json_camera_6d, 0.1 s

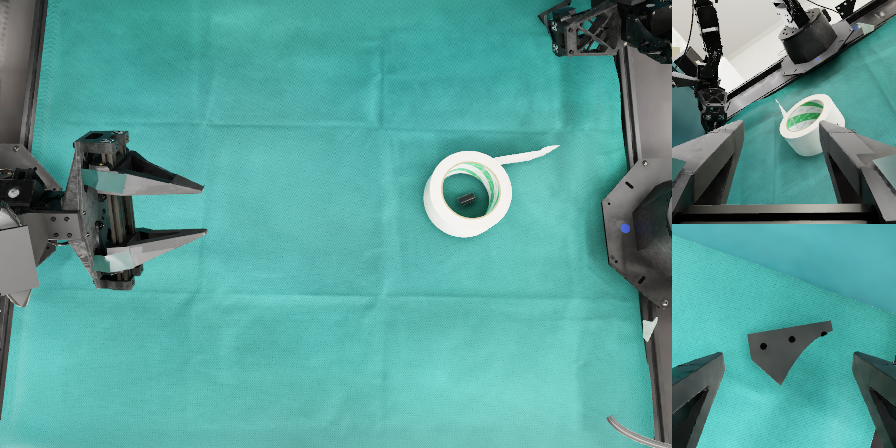R 343 -308 857, -26 -48 84, 93 -35 9, 72. L -141 -11 581, 100 2 2, -3 92 39, 40. Camera 814, 2 -20 -98
{"right": {"position": [0.343, -0.308, 0.857], "rotation": [-0.249, -0.803, -0.542, 0.934, -0.347, 0.085], "gripper": 0.072}, "left": {"position": [-0.141, -0.011, 0.581], "rotation": [0.011, 0.388, -0.921, -0.027, 0.921, 0.388], "gripper": 0.040}}

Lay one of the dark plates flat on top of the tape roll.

{"right": {"position": [0.341, -0.318, 0.871], "rotation": [-0.240, -0.802, -0.547, 0.937, -0.338, 0.085], "gripper": 0.073}, "left": {"position": [-0.141, -0.011, 0.581], "rotation": [0.010, 0.390, -0.921, -0.028, 0.921, 0.389], "gripper": 0.040}}
